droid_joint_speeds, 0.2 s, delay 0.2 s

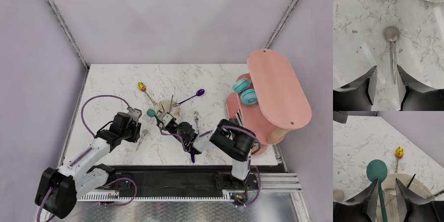R joints 56 109 38 73 10 -22, 302 72 142, 69 72 4, 66 -66 36, 29. L joints -24 59 29 -21 4 -3, 223 189 73, 53 -33 -78, -41 -90 10, 30. Camera -144 24 956, 50 1 -87, 0 -100 -1

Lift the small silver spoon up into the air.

[0.01, -0.04, -0.03, -0.01, 0.01, 0.00, 0.65, -0.09, 0.20, -0.07, 0.16, 0.02, -0.04, 0.71]
